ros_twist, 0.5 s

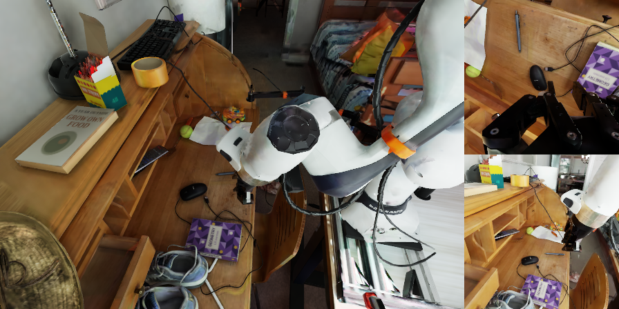R 393 72 422, 29 -35 -89, -29 86 -43, 32. Camera 327 443 925, 15 -68 -72, -98 -21 0

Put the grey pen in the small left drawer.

twist: {linear: {x: 0.028, y: -0.091, z: -0.066}, angular: {x: 0.20, y: 0.00, z: 0.03}}
gripper: {position: 0.032}
